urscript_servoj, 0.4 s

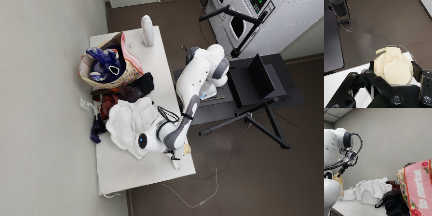R joints 22 21 21 -93 27 92 54, 332 479 287, -61 22 -76, 30 95 3, 71. Camera 465 471 1196, -6 -29 -95, -98 20 0
servoj([0.3905, 0.3663, 0.3745, -1.6313, 0.4732, 1.6128, 0.9368])
rq_move(49)

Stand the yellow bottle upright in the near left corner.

servoj([0.5564, 0.6918, 0.3821, -1.2206, 0.3904, 1.5826, 1.1199])
rq_move(165)
